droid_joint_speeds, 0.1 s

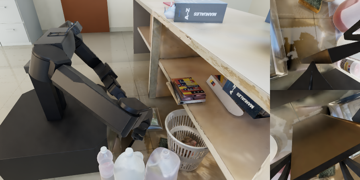R joints -65 36 108 -83 31 44 -30, 362 -176 -198, -23 32 -92, 42 88 21, 87. L joints 30 -15 -75 96 81 55 -28, 333 -57 -205, 26 -45 -85, -13 -89 43, 0. Camera 252 -850 573, 12 82 -56, 99 -14 0

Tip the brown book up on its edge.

[0.00, 0.01, -0.01, 0.07, -0.01, -0.01, -0.15, 0.21, -0.02, -0.01, -0.05, 0.04, -0.11, 0.00, 0.10, 1.00]
